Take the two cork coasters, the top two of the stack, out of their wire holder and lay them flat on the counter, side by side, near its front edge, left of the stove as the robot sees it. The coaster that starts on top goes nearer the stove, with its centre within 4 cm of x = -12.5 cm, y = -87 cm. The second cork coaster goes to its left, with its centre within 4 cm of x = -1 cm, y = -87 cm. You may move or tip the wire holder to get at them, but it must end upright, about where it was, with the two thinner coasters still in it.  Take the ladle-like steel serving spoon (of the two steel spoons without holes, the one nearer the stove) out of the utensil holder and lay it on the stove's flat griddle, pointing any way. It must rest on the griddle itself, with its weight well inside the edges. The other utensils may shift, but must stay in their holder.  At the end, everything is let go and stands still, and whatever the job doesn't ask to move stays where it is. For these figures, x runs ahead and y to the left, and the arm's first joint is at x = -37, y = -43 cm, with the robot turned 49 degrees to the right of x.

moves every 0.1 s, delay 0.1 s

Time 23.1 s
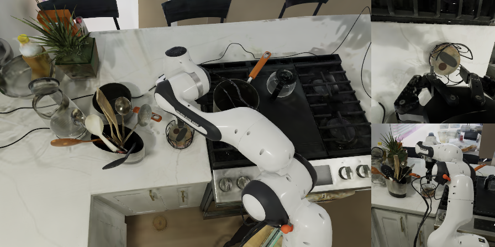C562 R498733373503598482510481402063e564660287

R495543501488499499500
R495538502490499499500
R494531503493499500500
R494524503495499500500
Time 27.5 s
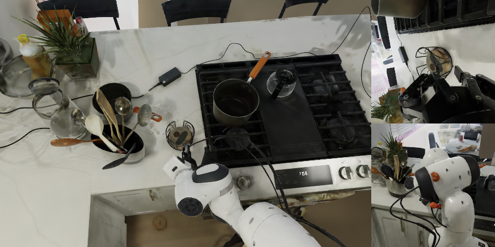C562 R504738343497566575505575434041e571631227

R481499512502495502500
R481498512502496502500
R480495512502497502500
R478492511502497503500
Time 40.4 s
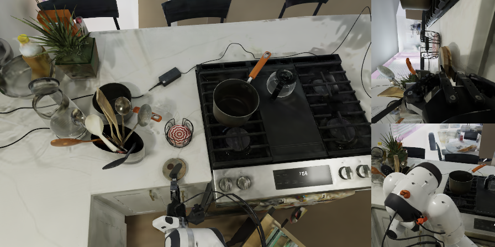C562 R493750320493517598507598483020e548641213

R480496499499498507490
R480496499499498507490
R483497499499498505490
R488498499499498503490
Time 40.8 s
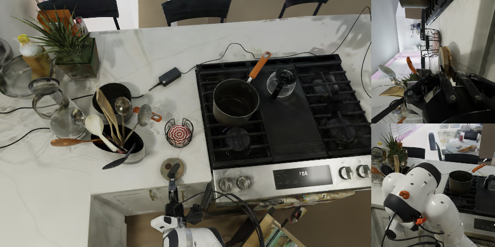C562 R490750320492517598504598483020e548641212

R494499500
R498499500
hold
hold
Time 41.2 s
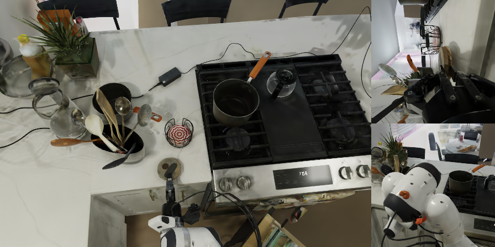C562 R488749320491518598502598482020e547641213

hold
hold
hold
R502500500500500500526
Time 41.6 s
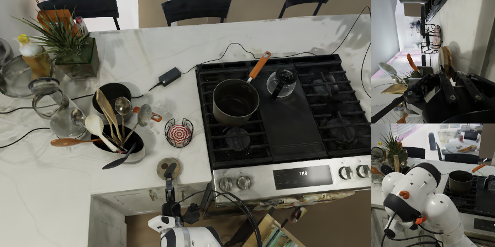C562 R487749320490517598502598483020e547641213

R502499500500500500526
R502499500500501500526
R502499500500501500518
R502499501492501499508
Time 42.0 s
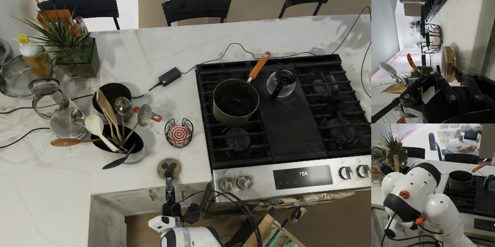C562 R487749320490517598502599483042e548641213

R502501501483501498500
R501501502476500496500
R502505501473500495500
R502510497475500495500e533485526
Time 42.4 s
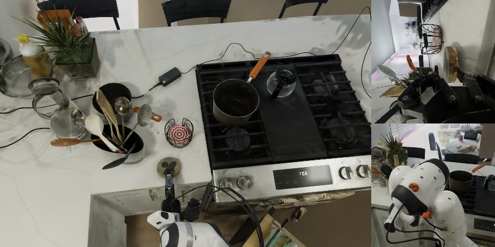C562 R487746322491525596502597475046e555637220

R503513493474500496500e518494496
R502505491477500497500e504500460
R501499490478499497500e492502434
R501503488476499495500e482503421
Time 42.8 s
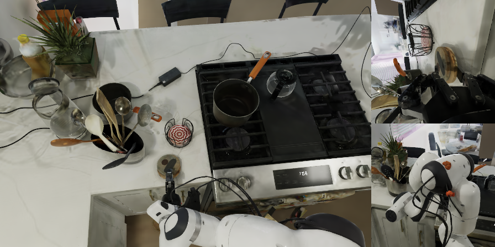C562 R487749322491544589502590456046e569633241

R503507486474499493500e476503419
R503508486472499493500e475503422
R501501485468499493500e479502422
R499493484467499494500e484501425
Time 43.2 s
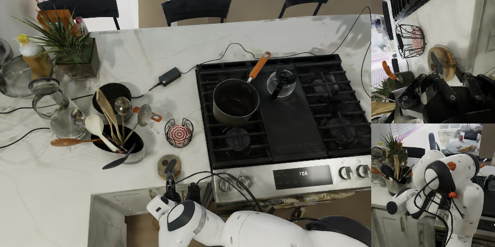C562 R489751319493559580504580441046e574632239

R496481486468497498500e490500429
R493473489471495501500e492500433
R486474496473494503536e487500448
R480477502474493504536e479501461
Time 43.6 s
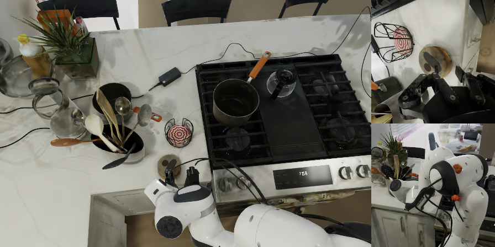C562 R488747316493584553504554416048e580631237

R474486508474493505533e468502478
R470495512474493505523e461504492
R467504515475493505514e455507507
R466512517475493504500e451510520
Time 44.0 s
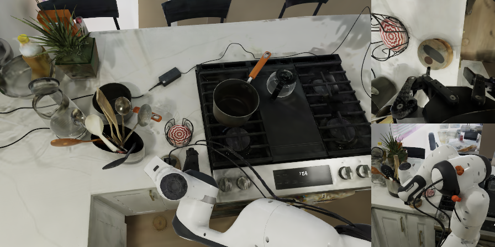C562 R483742319484594529504530405081e579631238

R468518516476494503500e453512530
R469519513478494502500
R472517509481494502500e468514536
R476516505487494501500e478513533
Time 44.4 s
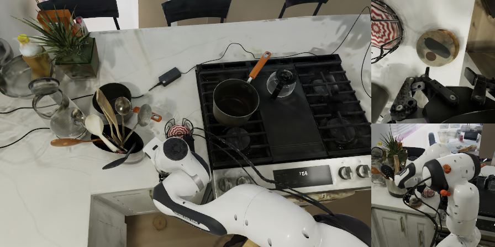C562 R478746324479598508505509401081e570633243

R479514502491495501500e488511531
R482512499494495501500e495509528
R483510497495496501500e500508528
R485509496495496501500e503507528
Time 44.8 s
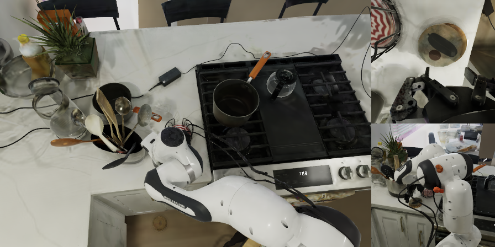C562 R475749326479598503507504400081e564635247

R486509496495496501500e505507529
R487508496495496501500e507506529
R488506496496496501500e509505528
R489504496496497501500e511504527
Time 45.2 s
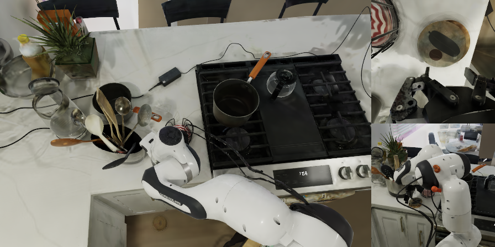C562 R474752327479598501507503400081e561636248

R489502495497497501500e513503526
R490501494497497501500e515503525
R490500494497497502500e515503525
R491500494497497502500e515502525
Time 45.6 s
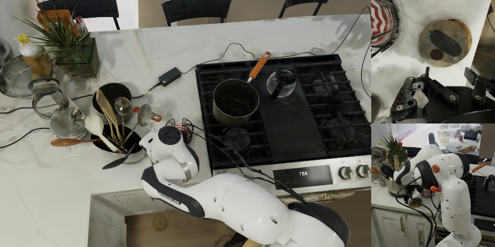C562 R473752327479598501507502400081e560637249

R492500496497497501500e516502525
R495501498e516502525
R498501500e517502524
Re519501523
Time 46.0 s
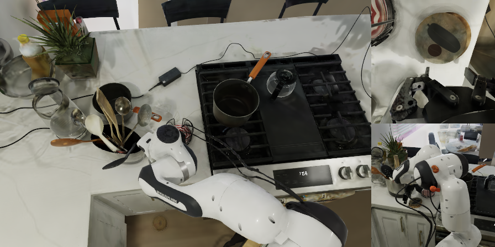C562 R471752326478598498510500400081e560637249

Re521500523
Re521500522
Re522499522
Re522499522
Re522499522
Re522499522
Re522499522
Re522499522
Re522499522
Re522499522
R501500505500503500500
R500500511500505500500
R501503515500507500500
R502506519500509500500
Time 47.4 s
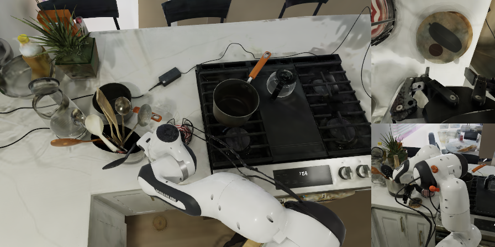C562 R471752326478597498510500400081e559638250

R506510519500511500500
R509513520500511500500e486505498
R512511520501510500500e488504496
R512508516502507499500
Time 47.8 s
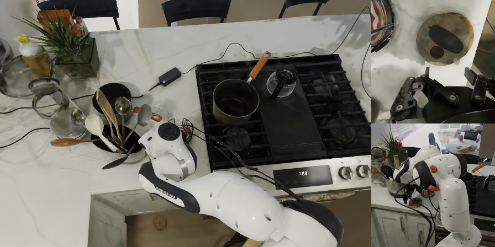C562 R473754329477597497503498400081e558638250

R506505505503502499500
R502503498
R506503496
R511502497e501496487
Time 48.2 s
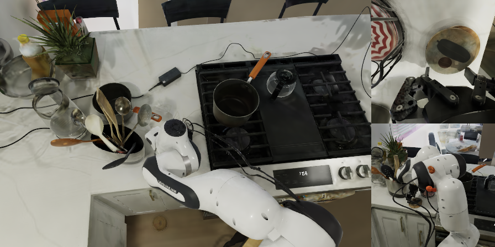C562 R476755332478598498498498400081e557638250

R519501497e506494487
R525501495
R528501493
R529499493
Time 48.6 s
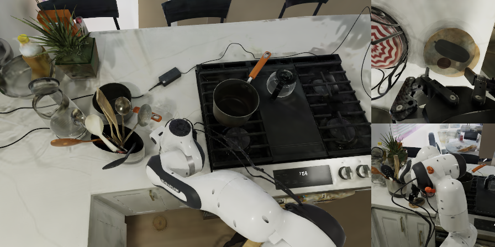C562 R482756333479598498498498400082e558638248

R530498493502499502500
R530497494503499502500
R531497494503498501500
R532498494504498501500
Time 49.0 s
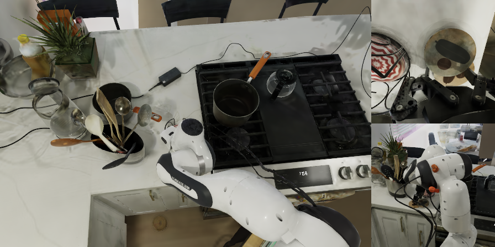C562 R491756333478598497497497400082e563636248

R526500494504498501500
R520503494503498501500
R515506494503498500500
R512508496503498500500
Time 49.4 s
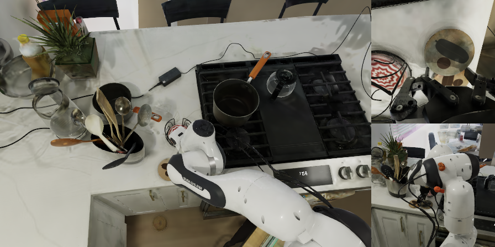C562 R498756332477597498497497400082e569634247

R513507497504498500500
R516505498504498500500
R518503498503498500500
R519501498503498500500
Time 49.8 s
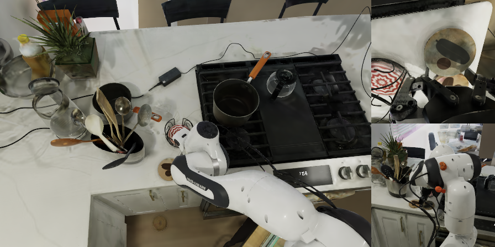C562 R501757332478597498497497400082e571634247

R514500497503498500500
R509501497503498500500
R501487496503498500500
R497474496503498500500
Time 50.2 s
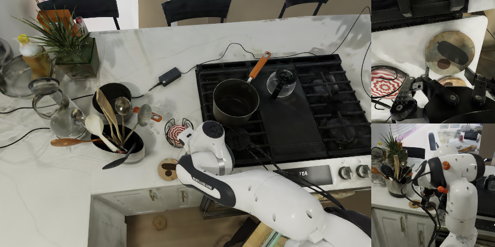C562 R505757332478597498497497400082e574633246

R496455502503499500460
R495440506501500501460e543496499
R496436517498506498460e527498502
R498440527495512496460
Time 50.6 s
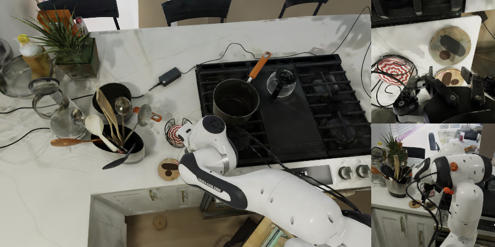C562 R505745334478597500499500400063e580632245

R498455534494516494470
R498469541495518491480
R495482539496516490490
R492491543496516489500
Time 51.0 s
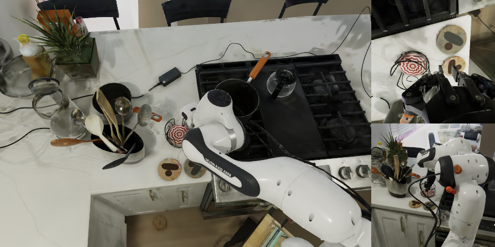C562 R507729343478597496485493401027e581632246

R491495548496517489500
R492497548496516489500
R493500553497517488500e413536521
R493501553497516488500e417543526
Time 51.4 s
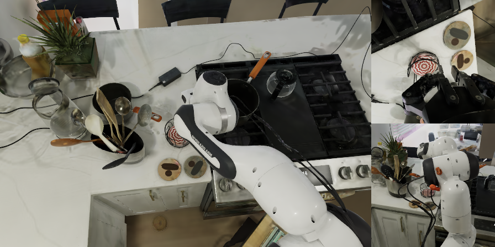C562 R507725353481598492470486406027e566636251

R493501551498515488500
R492501540500511489500
R492503534501509490500
R491502528501507492500e458535516
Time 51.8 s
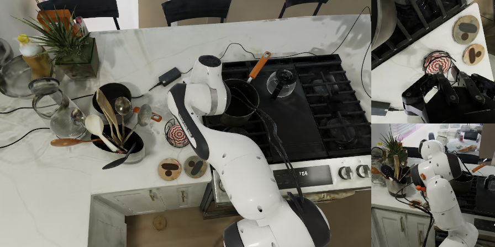C562 R508727365486598488458483411027e550645259

R491500524501507493500e462534514
R492499522502506493500
R492499520503504493500
R491497517503503493500
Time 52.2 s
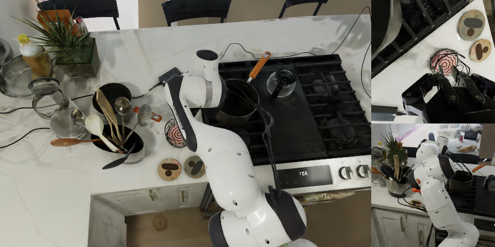C562 R508730371487598486452481415027e543652264

R491495514503503494500e476524506
R491494513503503494500e477524505
R491494513503503494500
R491494511504502494500
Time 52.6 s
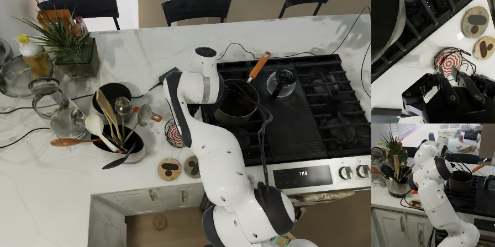C562 R508731375488598484449480416027e540658268

R491493508504501494500
R491490505504501495500e485512496
R491488502504501496500e486509494
R491488502504501496500
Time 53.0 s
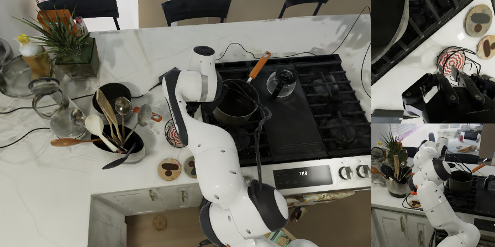C562 R508732377489598484448480417027e538661270

R491488500505500495500
R491490499504500496500
R493492499503501497500
R498496500
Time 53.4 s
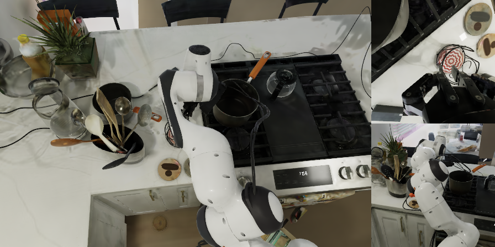C562 R506730377492599487448484416027e536662269

R503499502
R506500502
R504500501
R502501500
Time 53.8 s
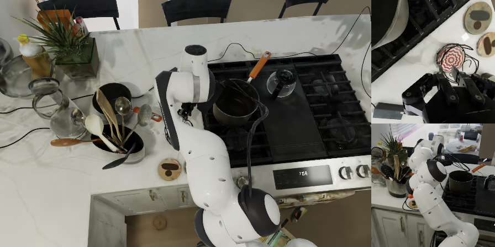C562 R506729377493599488447487416027e535663268

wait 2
R498501498
R498501498
R498501498
hold
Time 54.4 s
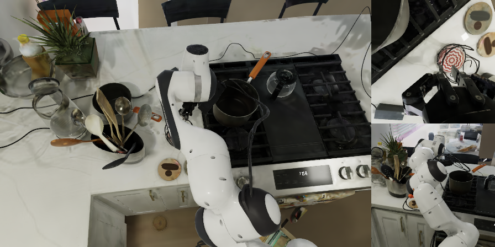C562 R506730377493599488446486417027e535663269

hold
hold
hold
R500498500
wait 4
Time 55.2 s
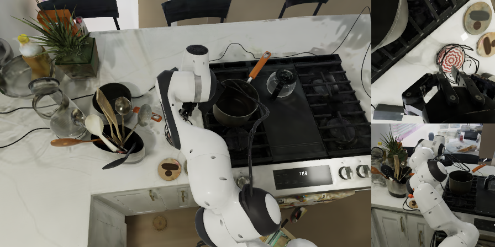C562 R506730377492599487447485417027e535663269

hold
hold
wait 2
R501511503
R501519505
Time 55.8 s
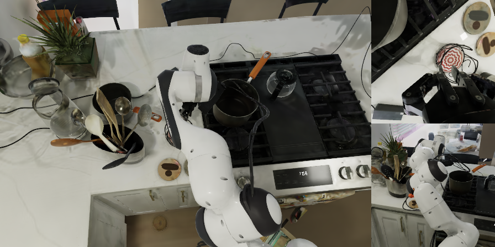C562 R506730377492599487447485417027e535662269

R501520505501499499500
R501522505e488514500
R501521505e485516498
R501518505502498499500
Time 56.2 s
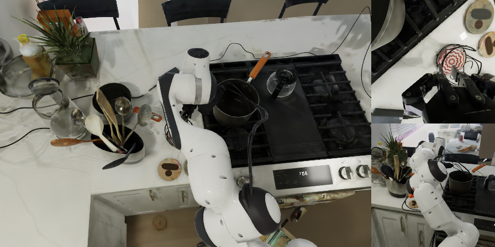C562 R506734376491599486446483418027e535663269

R502516505503498498500
R502514504503497498500
R501509504503497498500
R501506505503497498500e488512497
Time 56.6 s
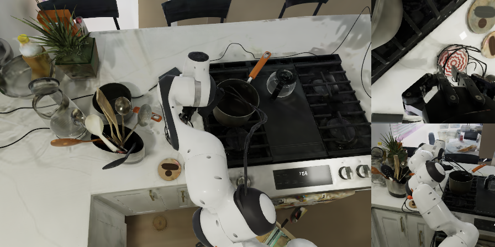C562 R505738376491599486446483418027e533665269

R502504506503498498472e489512498
R502504506503498498472
R502504504502497498475
R502504503502497498485
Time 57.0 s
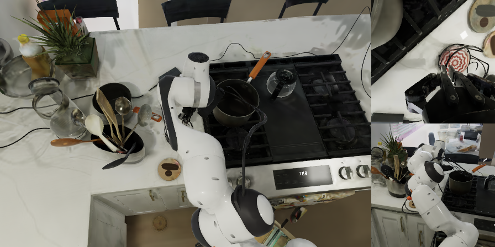C562 R506738377491599487445484418010e532666268

R501504502501498498494
R501504501500498498494
R502504500500499498494
R502504500
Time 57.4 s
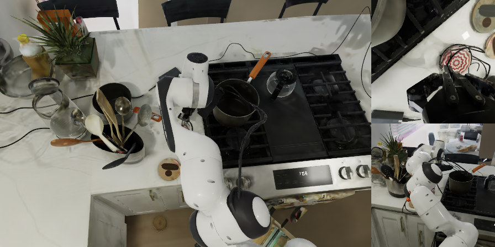C562 R505738378492599489447486416006e530667268

R502504500
R502504500
R502504499
R502501499
R502498499
R502495499
R502491499
R502491499
R502491500e499503503
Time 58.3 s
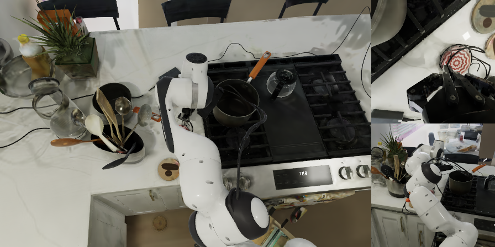C562 R505738378492599489447487416006e530667267

R502492500e499503503
R501492500
R500492500
R500492500
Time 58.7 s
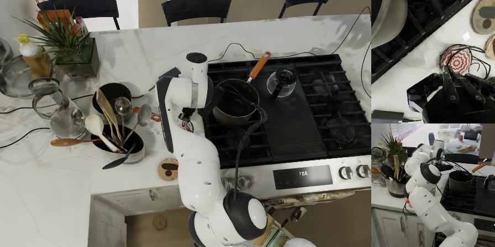C562 R506738378493599489447487416006e529668267

R499492500
R499493500
R500494501
R500496501
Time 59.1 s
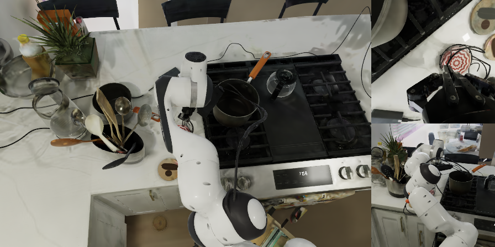C562 R506737377494599488448487416006e529669268

R501498501
R500499500
hold
R498500499
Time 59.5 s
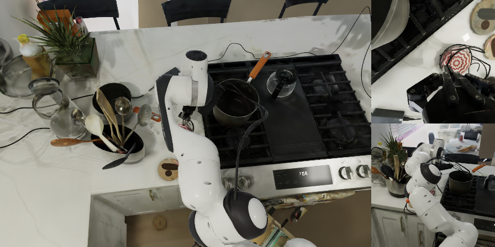C562 R506736378494599488448487416006e529669268

R498500498
R498500499
R497499499500508500494
R495498500500515500494
R493497500500521500494
R491497500501524501494
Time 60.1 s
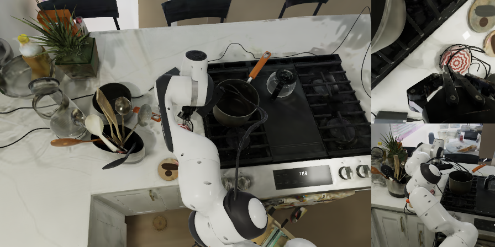C562 R506736378493599488441487421006e529669268

R489497499501525501494
R489497499502526501494
R489498499502527500494e488505487
R489500500502527500494e487507485
